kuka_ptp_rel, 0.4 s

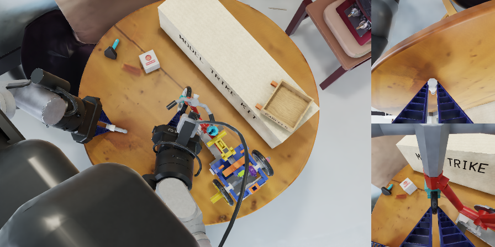R joints -29 -9 80 -65 47 31 15, 303 132 124, 63 55 -55, 51 -82 -25, 12. L joints 12 38 -31 -74 71 22 -12, 143 260 15, 25 -29 -92, 84 53 6, 16. Camera 166 -33 1312, 11 12 -99, 74 -67 0

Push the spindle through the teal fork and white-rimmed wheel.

R: PTP_REL {A1 0.04, A2 0.00, A3 -0.06, A4 0.06, A5 0.10, A6 -0.09, A7 0.09}
R: GRIP(0.0)
L: PTP_REL {A1 1.00, A2 3.93, A3 3.93, A4 -13.00, A5 -12.82, A6 11.71, A7 -18.59}
L: GRIP(0.0)
